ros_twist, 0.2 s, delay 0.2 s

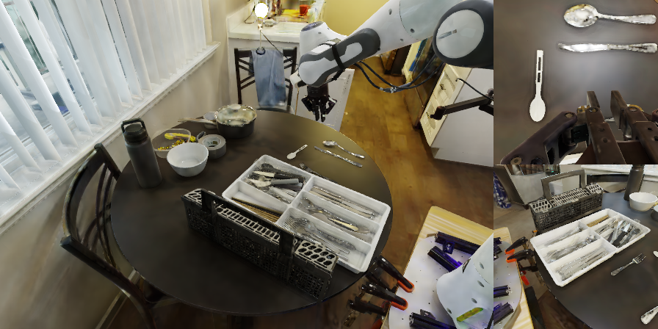R 596 -324 197, -14 -22 -97, -99 -3 15, 18. Camera 221 557 731, 50 -58 -64, -77 -64 -1

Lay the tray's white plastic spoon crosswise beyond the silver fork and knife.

twist: {linear: {x: 0.002, y: -0.002, z: -0.001}, angular: {x: 0.00, y: 0.00, z: 0.00}}
gripper: {position: 0.018}
